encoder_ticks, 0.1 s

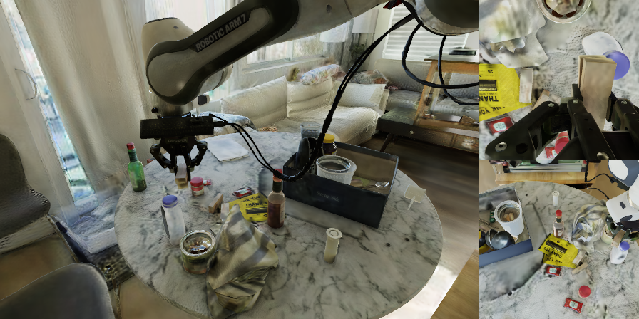R joints 16 36 10 -82 -8 118 59, 657 285 187, 0 -1 -100, 53 85 -1, 25. Camera 111 525 526, 71 -54 -46, -62 -79 -2
2231,2454,2162,1110,1956,3388,2716,25

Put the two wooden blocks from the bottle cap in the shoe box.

2196,2398,2170,1033,1966,3414,2640,0
